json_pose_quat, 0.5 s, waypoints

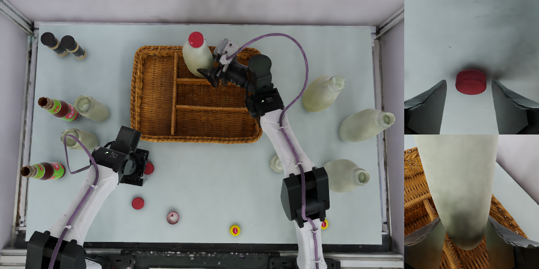R 607 -2 110, 48 85 -21, 87 -50 -2, 43. L 298 181 17, -4 1 -100, 98 -18 -4, 54. Camera 302 1 1008, 11 0 -99, 1 -100 0
{"right": {"position": [0.607, -0.002, 0.110], "rotation": [0.322, -0.675, -0.384, -0.542], "gripper": 0.043}, "left": {"position": [0.298, 0.181, 0.017], "rotation": [0.015, -0.767, -0.641, 0.014], "gripper": 0.054}}

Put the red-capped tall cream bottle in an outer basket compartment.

{"right": {"position": [0.602, 0.000, 0.104], "rotation": [0.324, -0.668, -0.382, -0.551], "gripper": 0.030}, "left": {"position": [0.300, 0.179, 0.013], "rotation": [0.006, -0.773, -0.634, 0.010], "gripper": 0.055}}
